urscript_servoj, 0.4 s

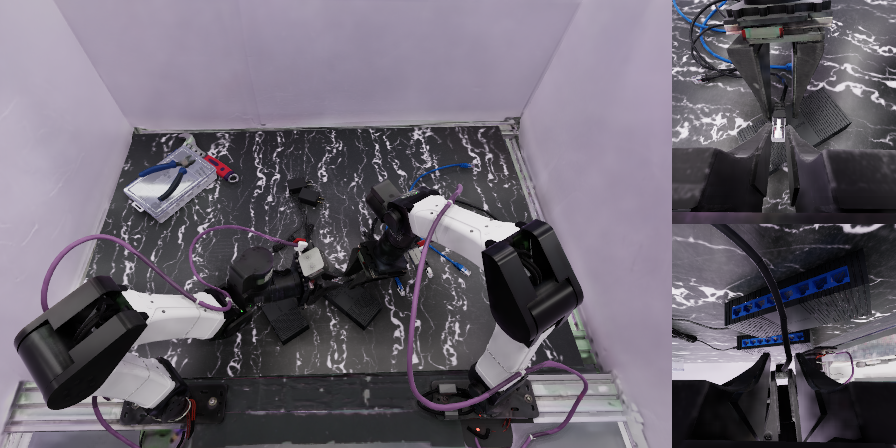R joints 30 101 67 -54 -25 102, 230 -54 70, -18 38 -91, -94 -33 5, 24. L joints -45 85 24 46 24 8, 219 -13 91, 32 -92 -24, -95 -32 -3, 11. Camera -117 -14 843, 53 -1 -84, -2 -100 0
servoj([0.5169, 1.7613, 1.1718, -0.9371, -0.4399, 1.7871]) # right
rq_move(185) # right
servoj([-0.7916, 1.4853, 0.4127, 0.8014, 0.4273, 0.1476]) # left
rq_move(222) # left

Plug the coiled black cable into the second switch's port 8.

servoj([0.5188, 1.7253, 1.1441, -0.9022, -0.4571, 1.8064]) # right
rq_move(183) # right
servoj([-0.7790, 1.4802, 0.4149, 0.7853, 0.4558, 0.1200]) # left
rq_move(255) # left
